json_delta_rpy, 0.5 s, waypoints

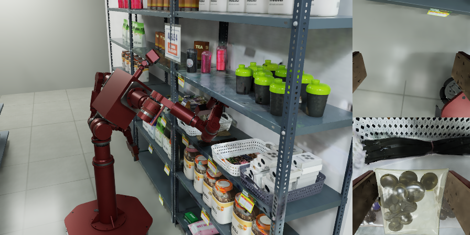R 629 -217 107, 12 71 -69, 99 -14 2, 57. L 383 405 -417, 23 0 -97, 1 -100 0, 74. Base. Head -30 56. Camera -481 -1849 814, 46 82 -34, 87 -49 0

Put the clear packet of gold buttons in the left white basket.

{"right": {"position": {"x": 0.9, "y": 10.2, "z": -38.7}, "rotation": {"roll": -11.9, "pitch": 1.9, "yaw": -0.1}, "grip": 0.61}, "left": {"position": {"x": 0.1, "y": 0.1, "z": 0.1}}, "head": {"pan": 0.0, "tilt": 0.1}}
